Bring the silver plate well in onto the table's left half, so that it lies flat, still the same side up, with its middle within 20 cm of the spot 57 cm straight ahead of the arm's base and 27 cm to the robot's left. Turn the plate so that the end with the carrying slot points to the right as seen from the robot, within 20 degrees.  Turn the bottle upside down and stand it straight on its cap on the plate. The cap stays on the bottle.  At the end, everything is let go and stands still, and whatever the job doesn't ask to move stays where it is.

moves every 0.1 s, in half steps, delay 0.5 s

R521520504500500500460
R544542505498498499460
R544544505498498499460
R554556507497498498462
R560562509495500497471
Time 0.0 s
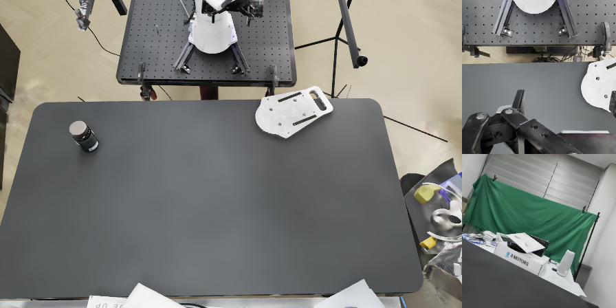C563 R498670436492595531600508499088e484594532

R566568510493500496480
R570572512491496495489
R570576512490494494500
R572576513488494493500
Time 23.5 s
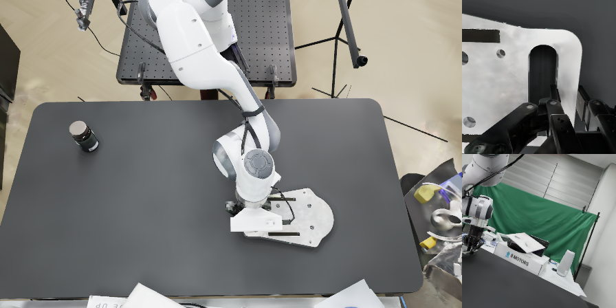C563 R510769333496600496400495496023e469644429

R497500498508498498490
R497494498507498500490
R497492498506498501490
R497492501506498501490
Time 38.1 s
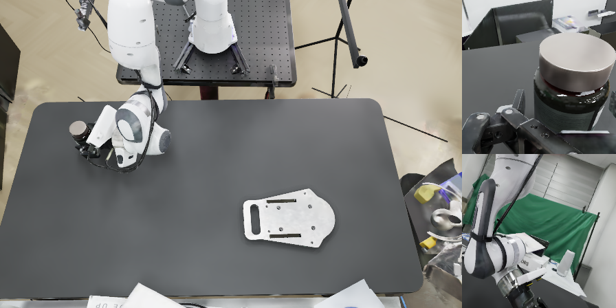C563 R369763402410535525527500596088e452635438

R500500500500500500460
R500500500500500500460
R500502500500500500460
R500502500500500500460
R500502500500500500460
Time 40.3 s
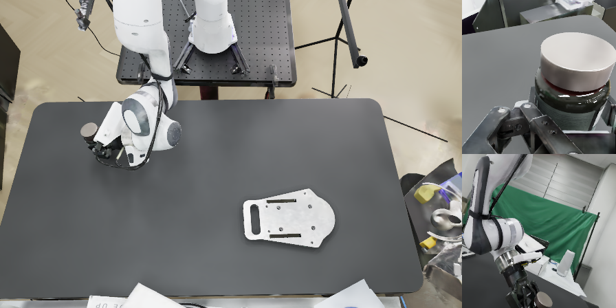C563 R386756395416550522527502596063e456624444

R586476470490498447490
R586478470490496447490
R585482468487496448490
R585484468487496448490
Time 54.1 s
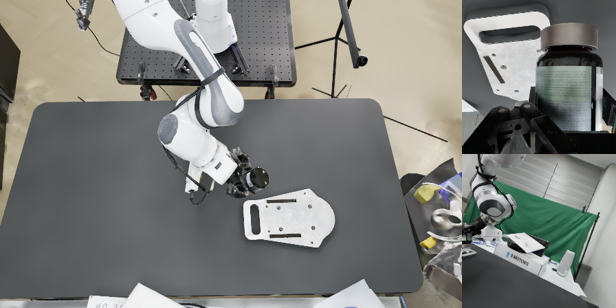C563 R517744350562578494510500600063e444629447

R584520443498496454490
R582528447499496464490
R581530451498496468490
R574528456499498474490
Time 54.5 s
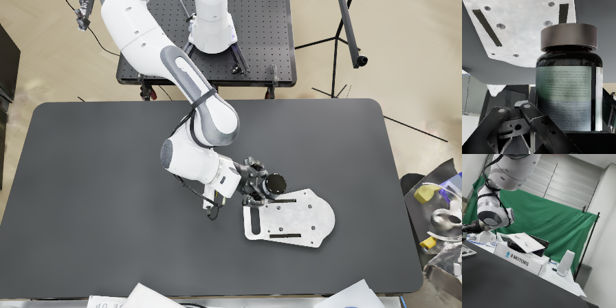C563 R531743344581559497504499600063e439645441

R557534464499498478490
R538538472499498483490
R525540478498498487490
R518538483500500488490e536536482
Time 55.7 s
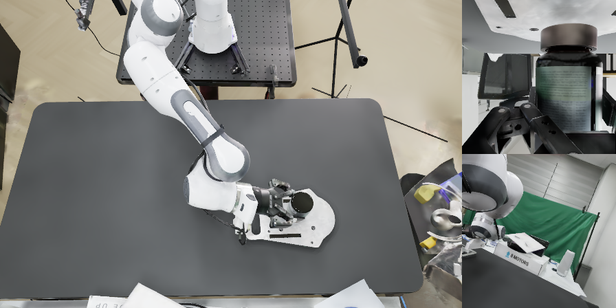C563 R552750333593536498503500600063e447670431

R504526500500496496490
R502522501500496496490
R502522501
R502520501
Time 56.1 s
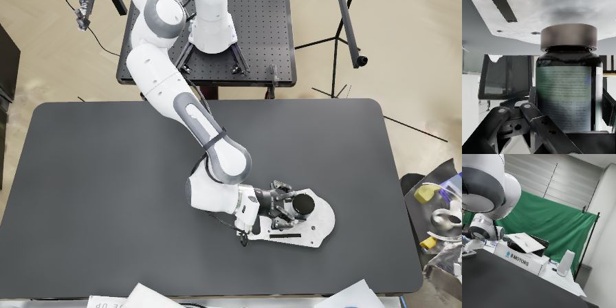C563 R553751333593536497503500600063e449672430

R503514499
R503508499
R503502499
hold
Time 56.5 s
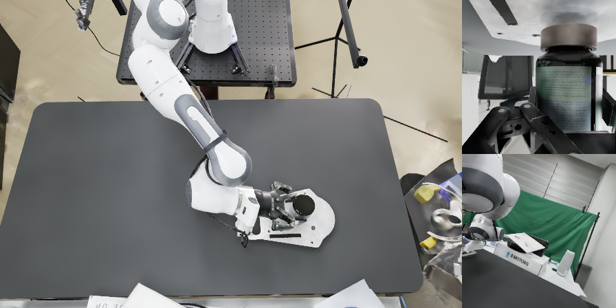C563 R553753333594535498502499600063e450672430

hold
hold
hold
R499506502
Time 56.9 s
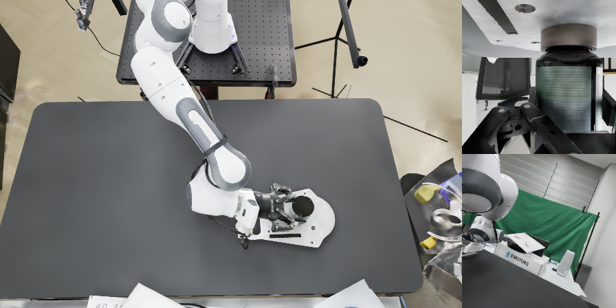C563 R554755333594535499501500600063e452673429

R499512502
R499512502
R499512502
R500512500500500500525
R500512500500500500525
R502512501500500500525
R502510501499500502519
R500504500499500502510
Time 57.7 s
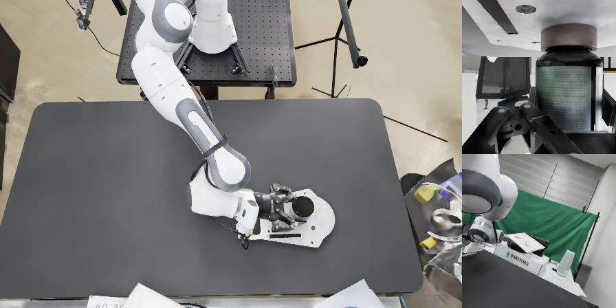C563 R554755333594534499501499600063e452673429

hold
R499496497
hold
hold
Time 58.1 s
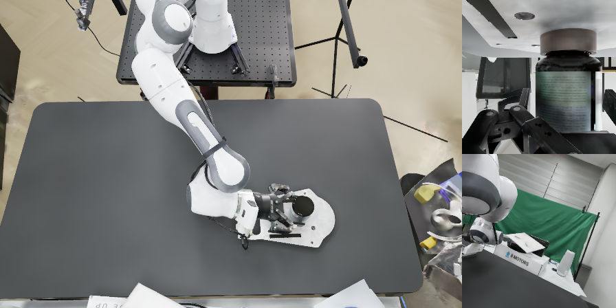C563 R554756333594533499501499600083e452674429

hold
hold
hold
hold
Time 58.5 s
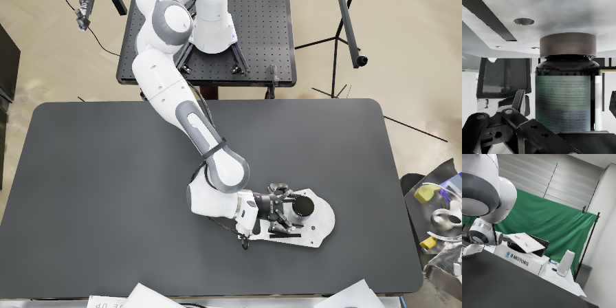C563 R554756333594533499502499600089e452675429

R476490502
R454480502
R425464504
R403450509
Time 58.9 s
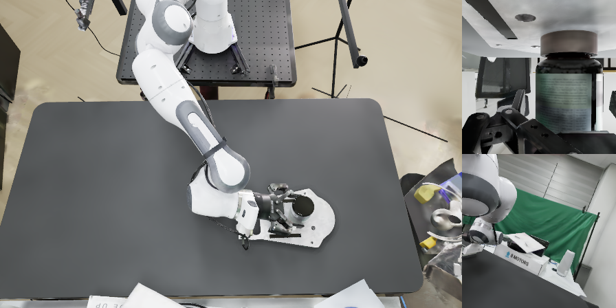C563 R554756333594533499501500600089e452675429

R394430520e439430531
R393416526504496500500e437420534
R426434530505496499500
R459456529507496500500
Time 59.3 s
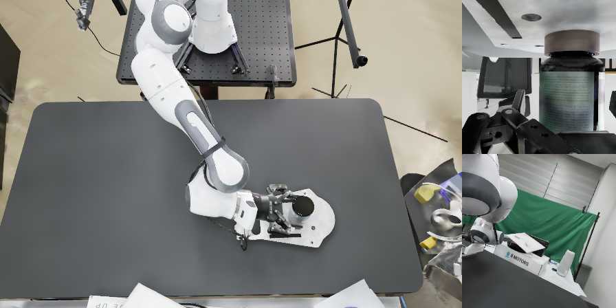C563 R550755331594534497503501600089e450673430

R487478529508496498500
R503492525508498498500
R504496524508498498500
R500496519507500497500
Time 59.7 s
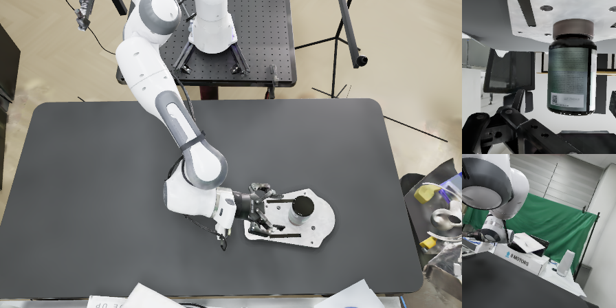C563 R537747329594534496503503600089e445668432

R496496514
R492494509
R492494505
R495494504
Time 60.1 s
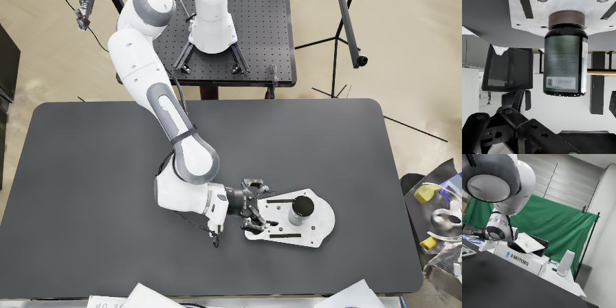C563 R534743331594535497502503600089e442664434

R499496502
hold
hold
hold
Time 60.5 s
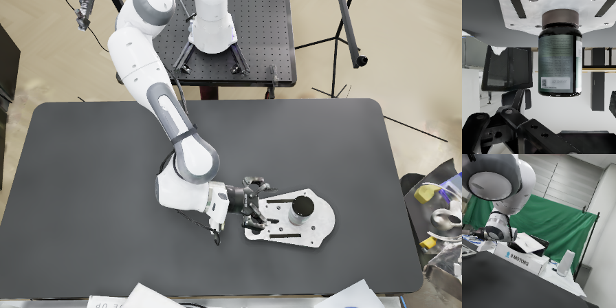C563 R534743333594534498502500600089e442663434

hold
hold
hold
hold
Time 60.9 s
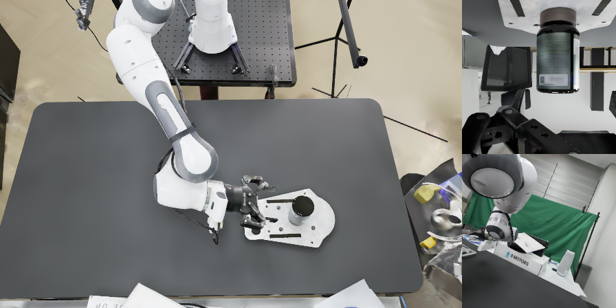C563 R533743333594534498502500600089e441662435

hold
hold
hold
hold
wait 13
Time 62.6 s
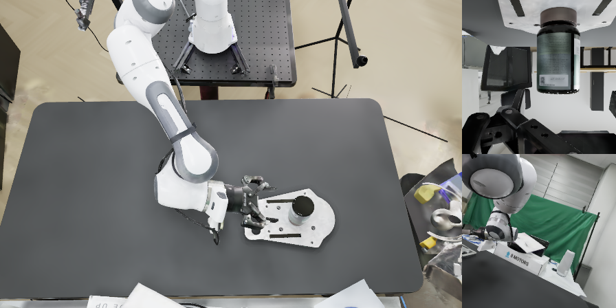C563 R534743333594534498502500600089e442662435

done
